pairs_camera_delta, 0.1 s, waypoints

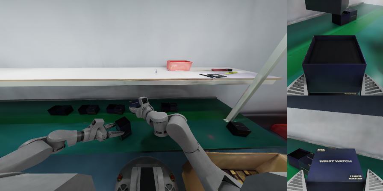R -54 85 648, -37 -9 92, 91 -24 34, 108. L -191 259 630, 64 14 75, 67 37 -64, 97. Base. Camera 636, 0 -87 -50

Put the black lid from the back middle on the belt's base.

R: position x=-10 y=+5 z=-7 rotation rx=-0.3 ry=+1.7 rz=+0.9 grip=-7 | L: position x=+0 y=+0 z=+2 rotation rx=+0.1 ry=+0.0 rz=+0.1 grip=-7 | base forward=-1 left=-1 turn_left=+0.1
